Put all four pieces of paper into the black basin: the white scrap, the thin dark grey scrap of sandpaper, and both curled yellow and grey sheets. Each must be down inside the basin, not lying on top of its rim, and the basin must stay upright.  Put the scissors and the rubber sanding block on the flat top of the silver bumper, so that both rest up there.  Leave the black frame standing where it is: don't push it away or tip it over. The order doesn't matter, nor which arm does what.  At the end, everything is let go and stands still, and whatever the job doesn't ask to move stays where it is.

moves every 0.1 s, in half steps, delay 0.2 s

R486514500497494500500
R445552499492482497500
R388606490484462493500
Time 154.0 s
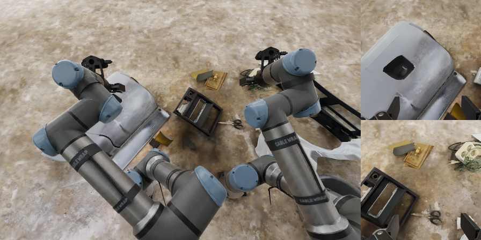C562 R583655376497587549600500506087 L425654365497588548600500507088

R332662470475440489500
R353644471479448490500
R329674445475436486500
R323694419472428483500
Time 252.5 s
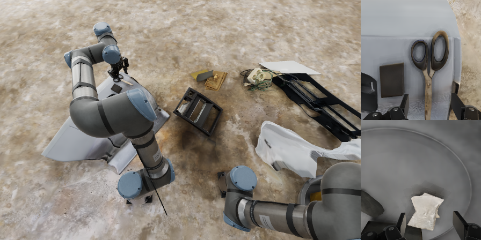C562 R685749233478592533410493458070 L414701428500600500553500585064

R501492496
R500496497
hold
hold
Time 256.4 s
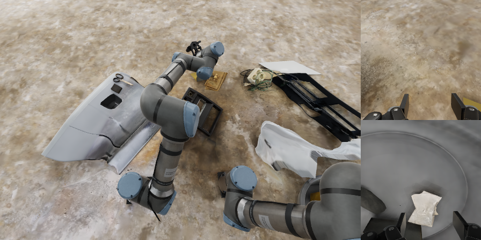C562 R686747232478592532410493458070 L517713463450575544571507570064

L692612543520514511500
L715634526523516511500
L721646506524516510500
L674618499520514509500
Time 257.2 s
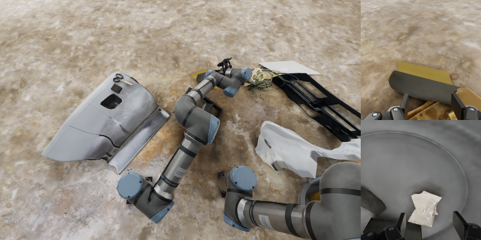C562 R686747232478592532410493458070 L564742470450561562579502561064

L552542485507504501500
L528522492
L513510496
L507504499
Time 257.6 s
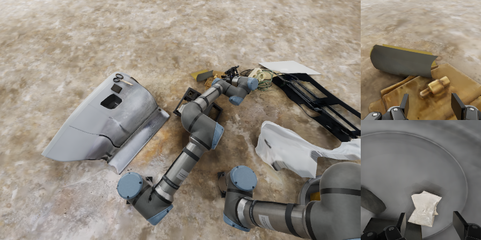C562 R686747232478592532410493458070 L574750467452557566581500559064

L503502500
hold
hold
hold
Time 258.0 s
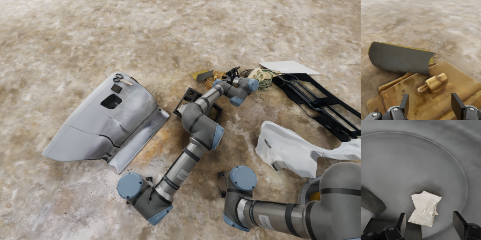C562 R686747232478592532410493458070 L575750467452557566581500559064

hold
L500506500500500500460
L500510500500500500460
L500512500500500500460
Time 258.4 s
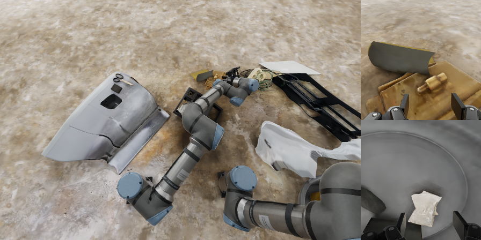C562 R686747232478592532410493458070 L575750467451557566581500559064

L500514500
L500514500500500500460
L501514499500500500462
L501510499500500500476
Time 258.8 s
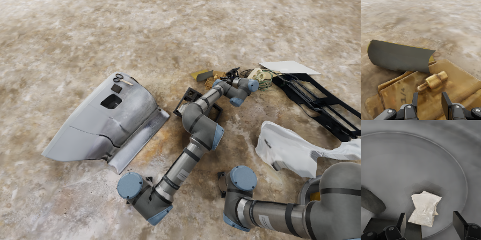C562 R686747232478592532410493458070 L575752467451557566581500559024

L501510499500500500476
L500510500500500500483
L500510500500500500495
L500508500
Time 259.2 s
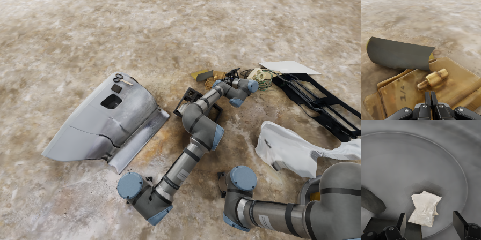C562 R686747232478592532410493458070 L575753467451557566581500559000

L500508500
L500508500
L500508500
L500508500
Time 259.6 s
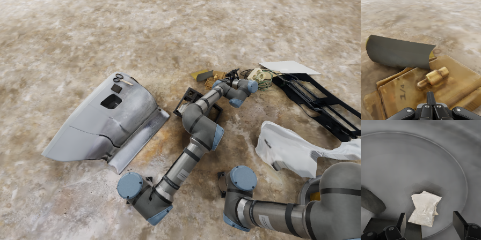C562 R686747232478592532410493458070 L575755467451557566581501559000

L500508500
L500508500
L501508501
L501508501
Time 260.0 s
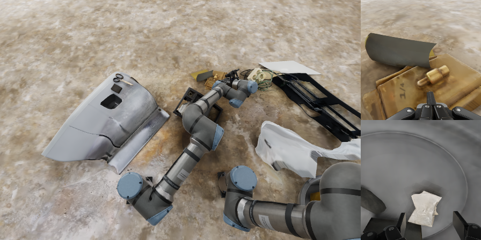C562 R686747232478592532410493458070 L575756467451557566581501559000

L501508501
L500506500
L500506500
L500506500
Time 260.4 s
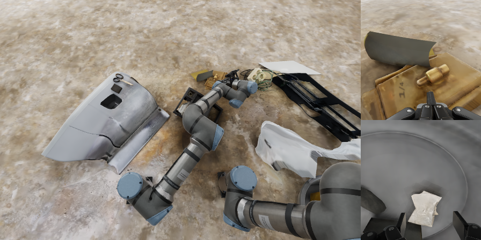C562 R686747232478592532410493458070 L575756467451557566581500559000

L500506500
L501506499
L500506497
L500506497
L500506497
L500506497
L500506497
L500506497
L500506497
L500506497
L500506497
R511488514500492497500 L500506497
R544454555501472493500 L500506497
R582402619501440487500 L500506497
R613340695503406480500 L500506497
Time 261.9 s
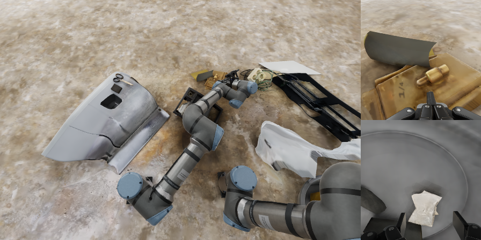C562 R686746233477592532410493456070 L575756467451557566581500559000

R594358674503418483500 L499506499
R593318732506396480500 L500506497
R562360678506422486500 L500506497
R549320731507402482500 L500504497
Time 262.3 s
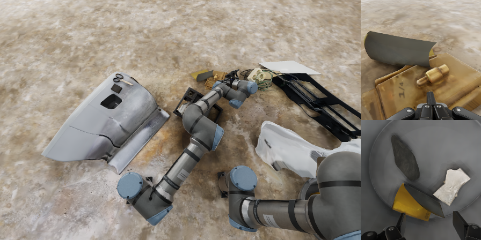C562 R699730253474593525430500429070 L575756467451557566581500559000

R529362677506424486500 L500504497
R511326723509406483500 L500506497
R501366671506428489500 L500506497
R481342697507416487500 L499506499
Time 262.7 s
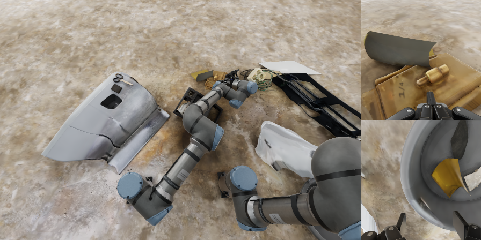C562 R705711278473595518460506408070 L575756467451557566581500559000

R467342694507416487500 L499506499
R467374651507434490500 L500506497
R466396622506446492500 L500506497
R476434575503466494500 L500504497
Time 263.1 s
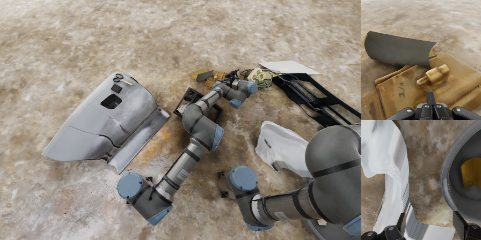C562 R703693301473596511494510401070 L575756467451557566581500559000

R484460544501480496500 L500504497
R491478523501488499500 L499504499
R496488510 L500506500
R497492506 L500506500
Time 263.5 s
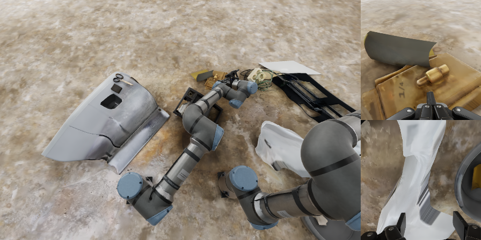C562 R700686310473596509508511401070 L575756467451557566581500559000

R499496501 L500506500
L500506500
L500506500
L499506499
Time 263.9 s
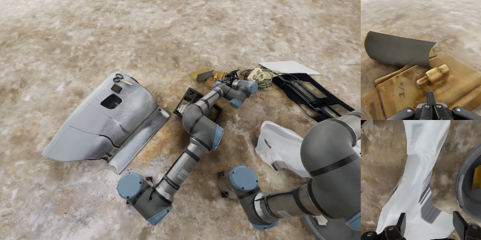C562 R700685310473596508509511401070 L575756467451557566581500559000

L499506499
L499506499
L499506499
L500504497
L500504497
R500500508500498500500 L500504497
R496502533500486497500 L500506497
R491504571503468494500 L500506497
R484508617506446492500 L499506499
R471512664510422490500 L499506499
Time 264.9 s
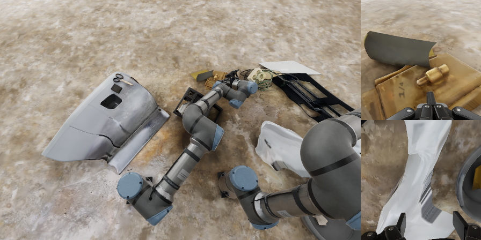C562 R700685312473596508512512401070 L575756467451557566581500559000

R453516711511402489500 L499506499
R429522752514382489500 L499504499
R439518705511404492500 L499504499
R413518728513392490500 L499504499
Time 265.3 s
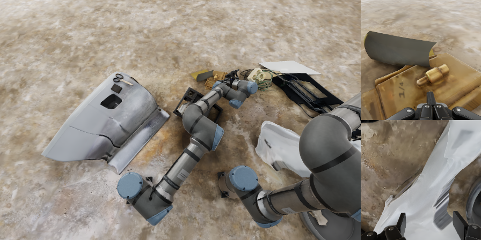C562 R696686333476597504544514412070 L575756467451557567581500559000

R385520750514378489500 L499506499
R402516702511400492500 L500506497
R365518730513384490500 L499506499
R394514668508414494500 L499506499
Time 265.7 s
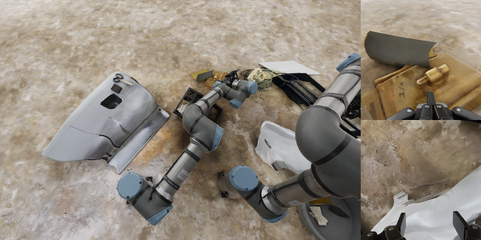C562 R685688361480598499580516442070 L575756467451557567581500559000

R354516699511394494500 L499506499
R310518723513374493500 L499506499
R337516682511396494500 L499506499
R293518701513378493500 L499506499
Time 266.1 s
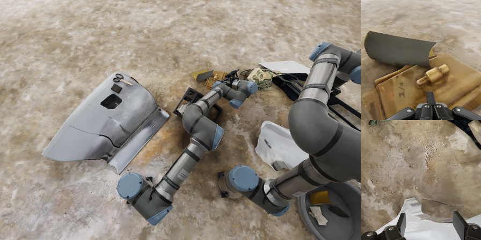C562 R670690385484599495597515481070 L575756467451557567581500559000

R343514643510410496500 L499504499
R299516658511394494500 L499504499
R259518664511380494500 L499504499
R298514631510402496500 L499506499
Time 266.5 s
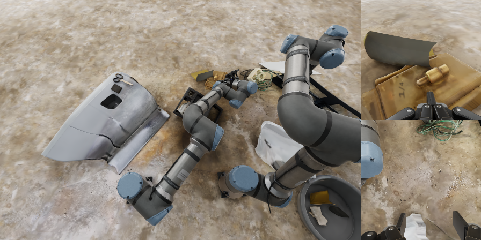C562 R648691406489599494596512527070 L575756467451557567581500559000

R266516631510392496500 L500506497
R247516620510388496500 L500506497
R296514590508412497500 L499506499
R282514582508408497500 L499506499
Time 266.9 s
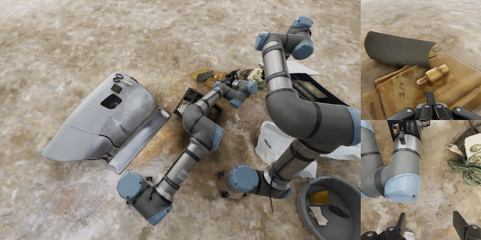C562 R621693423493600495574509567070 L575756467451557567581500559000

R284512569508410497500 L499504499
R286512560507412496500 L499506499
R308512548506422497500 L499506499
R350510534504440499500 L499506499
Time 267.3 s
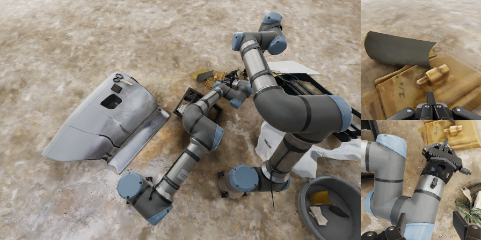C562 R595694433496600496543505590070 L575756467451557567581500559000

R400508521501460499500 L500506497
R441506511501478499500 L499506499
R469504506501488499500 L499504499
R484504504 L499504499
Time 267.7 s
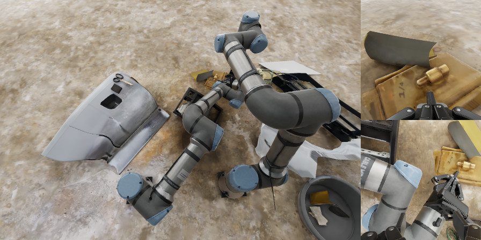C562 R578695437498600497521503598070 L575756467451557567581500559000

R493504501 L499504499
R496504501 L499506499
L499506499
L499506499
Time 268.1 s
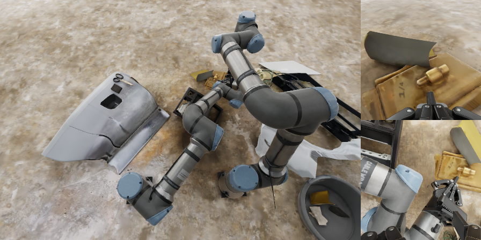C562 R576695437498600498519502598070 L575756467451557567581500559000

L499506499
L500506497
L499504499
L499506499
L499506499
L499506499
L499506499
R490514521500494500500 L499504499
R459554572500474500500 L499504499
R418612638503448500500 L499504499
R371678696504422499500 L499506499
R388658668504432499500 L500506500
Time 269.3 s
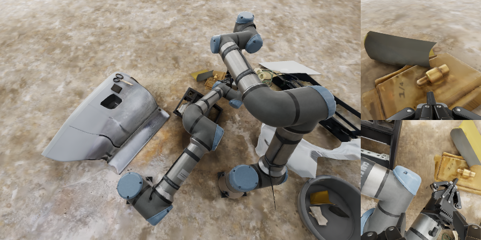C562 R573699442498600498513503599070 L575756467451557567581500559000

R368696677504422499500 L500506500
R401648624503444500500 L500506500
R395664621503442500500 L500506500
R411644597503450500500 L499506499
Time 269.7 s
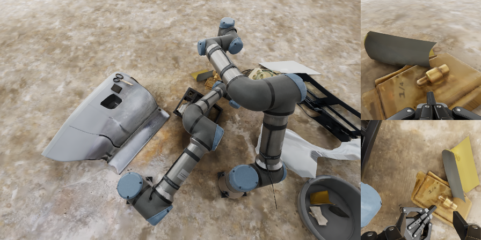C562 R559720464499600499482501598070 L575756467451557566581500559000

R432608571503462500500 L499506499
R455570545501476499500 L499506499
R473538524501486499500 L499506499
R486518511500494500500 L499504499
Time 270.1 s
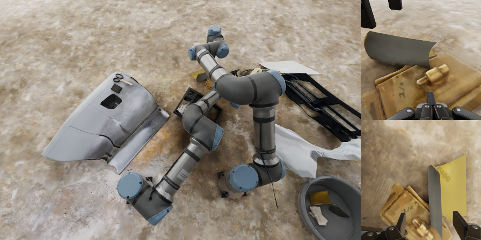C562 R549736475499600499464500593070 L575756467451557566581500559000

R493508507 L499504499
R496504504 L499504499
L499504499
L499506499
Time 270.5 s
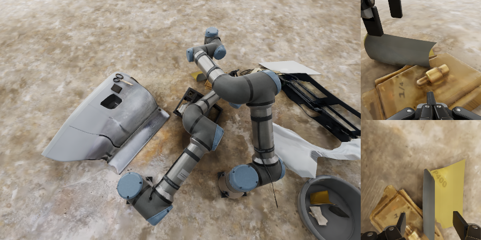C562 R548738476500600499462500592070 L575756467451557567581500559000

L499506499
L499506499
L499506499
L499506499
L499504499
L499504499
L499504499
L499506499
R501508499500500500470 L499506499
R501518501500500500470 L499506499
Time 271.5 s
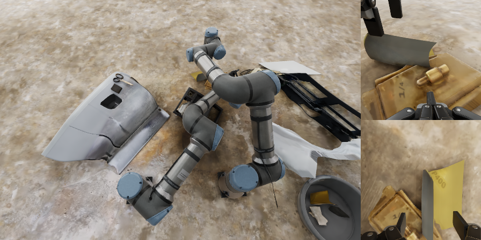C562 R547739476499600499462500592070 L575756467451557567581500559000

R500526503501500499470 L499506499
R501534504 L499504499
R501540504500500500482 L499504499
R500544503 L499504499
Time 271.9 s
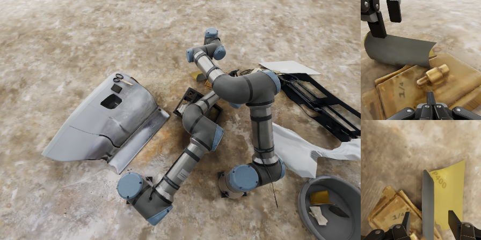C562 R547740476499600500462500592042 L575756467451557567581500559000

R500544503 L499506499
R499544501 L499506499
R500540500 L499506499
R500536500 L499506499
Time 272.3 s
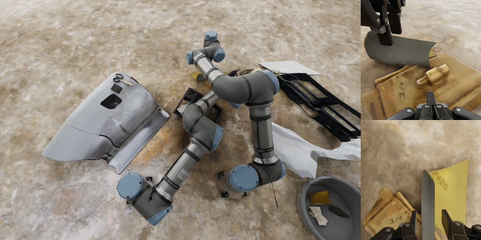C562 R547745476499600500462500592040 L575756467451557567581500559000

R500526500500498500460 L499506499
R500518500500498500460 L499504499
R501512501500498500460 L499504499
R501508501 L499504499
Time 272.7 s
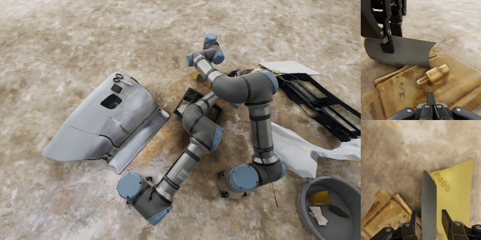C562 R547748476499600500462500592040 L575756467451557567581500559000

R501506501500500500472 L499504499
R501506501500500500488 L499506499
R501504501 L499506499
L499506499
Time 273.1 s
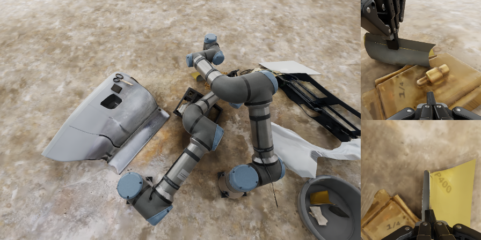C562 R547749476499600500461500592002 L575756467451557567581500559000

L499506499
L499506499
L499504499
L499504499
L499504499
R496496507 L499506499
R490490513 L500506500
R484484518 L500506500
R479480524 L500504500
R477476525 L500504500
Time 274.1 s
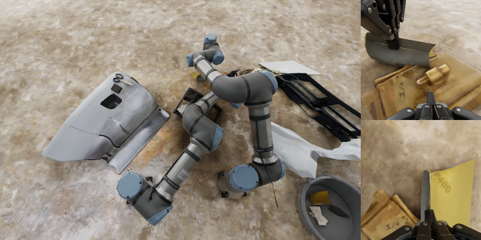C562 R547749477499600500461500592003 L575756467451557566581500559000

R475472525 L499506499
R476468524 L499506499
R477466523 L499506499
R479462521 L499506499
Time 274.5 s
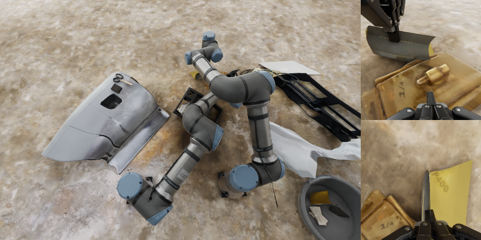C562 R545746480499600499461500592002 L575756467451557566581500559000

R482460518 L499508499
R483458517 L499508499
R483458514 L499504499
R487468510
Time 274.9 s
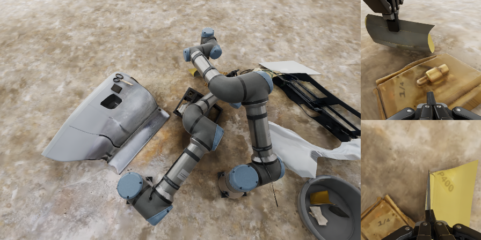C562 R543742483499600500461500592002 L575756467451557566581500559000

R490478507
R493486504
R496492501
R497494500
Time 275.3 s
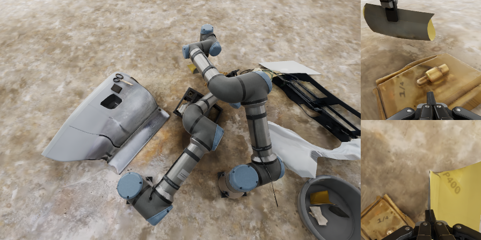C562 R541739484499600500461500592002 L575756467451557566581500559000

R497496500
hold
hold
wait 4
L500490500
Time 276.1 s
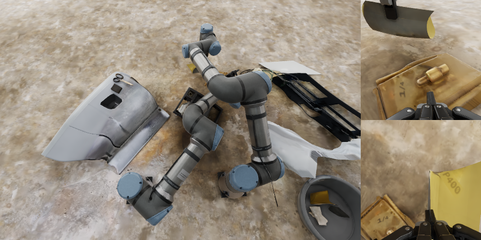C562 R541738484499600500461500592002 L575756467451557566581500559000

L500478500
L500472500
L500462500500500500540
L500450503501500499540
L500446503501500499540
L500444503501500499540
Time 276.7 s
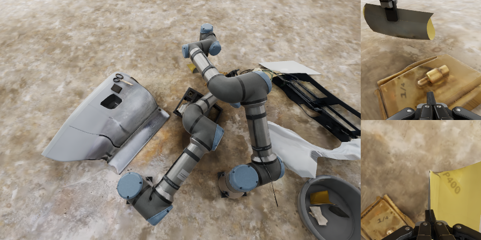C562 R541738484499600500461500592002 L575754467451557566581501559000

L499452501501500499539
L499464501500500500524
L499474501500500500510
L499482501500500500510
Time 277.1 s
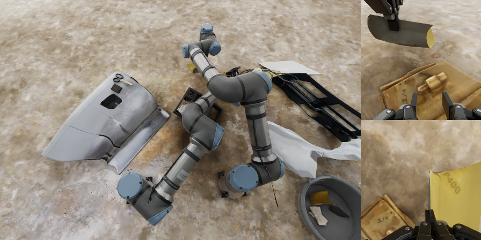C562 R541738484499600500461500592002 L575749467451557566581500559040

L500486503
L500488503
L500490503
L500492503
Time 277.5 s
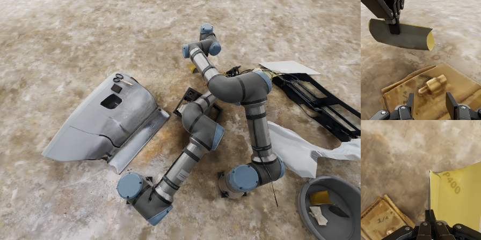C562 R541738484499600500461500592002 L575748467451557566581501559050

L501494501
hold
hold
hold
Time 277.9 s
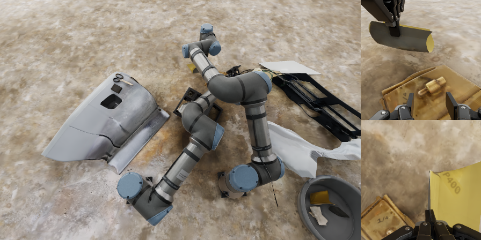C562 R541738484499600500461500592002 L575747467451557566581500559050

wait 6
R524488501500504500498
R588454506500514500498
R687404506500532500498
R798346493500550500498
R763362492500544500498
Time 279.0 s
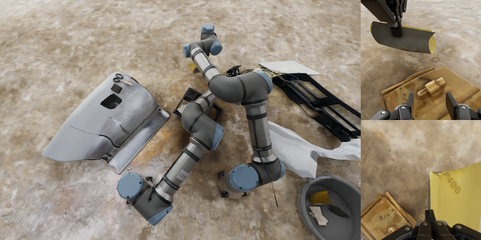C562 R547735484499600499464500593002 L575746467452557566581500559050

R701394489500534500498
R760364461500544500498
R701394464500534500498
R804338420500554500498
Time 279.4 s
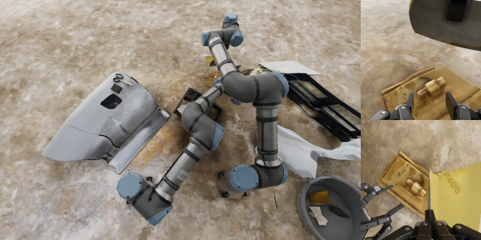C562 R577720484499600499481500598002 L575747467451557566581500559050

R745368428501544499498
R685400442500534500498
R755360393501546499498
R698390410500536500498
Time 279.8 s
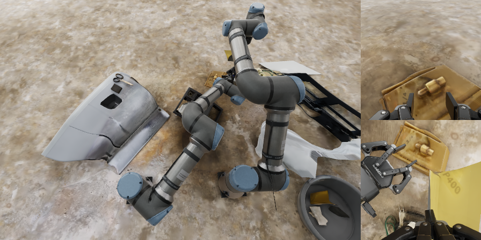C562 R609703476499600500500500600002 L575747467451557566581501559050

R786336342500556500498
R725368366500544500498
R668400394500534500498
R705370341500544500498
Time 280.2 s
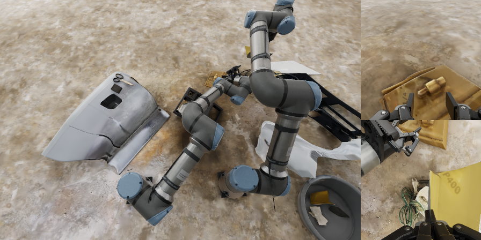C562 R637688463499600500518500598002 L575747467451557566581501559050

R656400373500534500498
R704364308500548500498
R656394348500538500498
R670376308500546500498
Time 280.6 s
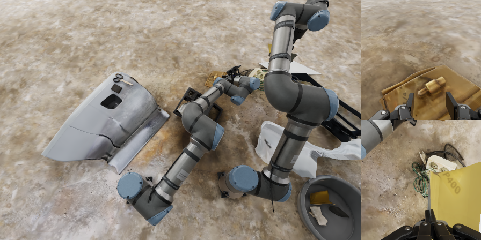C562 R659674447499600500534501594002 L575747467451557566581501559050

R622408353500534500498
R619406342500536500498
R594422364501528499498
R567442400501520499498
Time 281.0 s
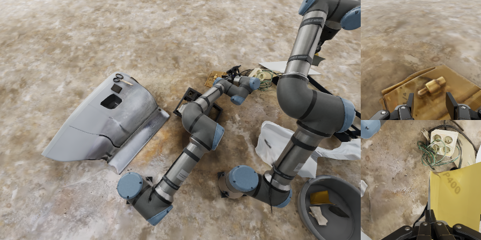C562 R677661426499600500549501587002 L575747467451557566581501559050

R543462435501514499498
R523478463500508500498
R511490483
R506494492
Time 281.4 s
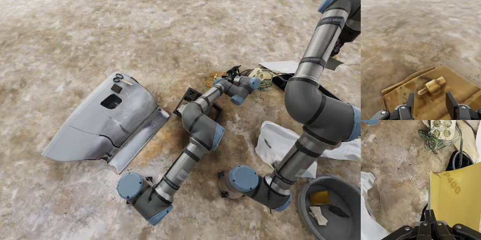C562 R685655415500600500556500583002 L575747467451557566581501559050

R503498497
hold
hold
R500504503
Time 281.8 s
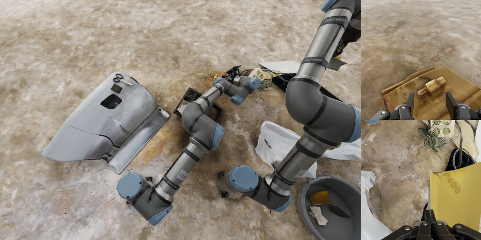C562 R686653414500600500557500582002 L575747467451557566581501559050

R500504503
hold
hold
hold
